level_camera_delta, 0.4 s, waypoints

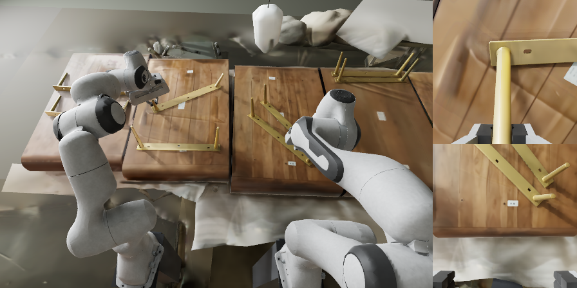R 350 807 499, -2 100 0, 100 2 -6, 78. L -323 991 886, 16 98 -15, 90 -9 42, 14. Camera 1112, 0 84 54, 100 0 0

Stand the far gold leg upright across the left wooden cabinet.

L492494522500500499486
